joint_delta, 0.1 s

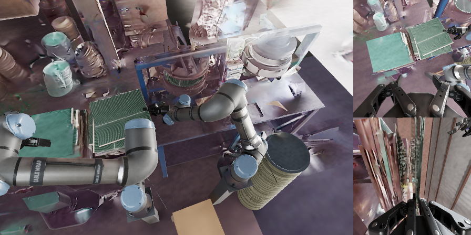R joints -52 -126 -102 -129 -126 92, 568 158 150, 28 96 5, -1 -4 100, 8. L joints -6 -76 -77 -121 72 102, 247 608 515, 30 -10 -95, -30 -95 0, 88. Camera -231 138 1261, 52 -13 -85, -26 -97 0

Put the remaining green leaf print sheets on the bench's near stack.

R491477520504481497492 L500500500500500500499
